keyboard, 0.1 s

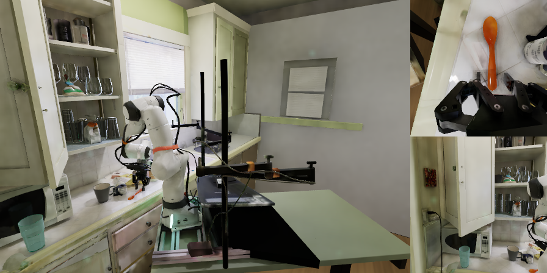R -459 697 1331, -11 97 -23, -94 -2 34, 54. Camera 715, 0 23 97, 100 0 0

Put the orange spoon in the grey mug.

> f1
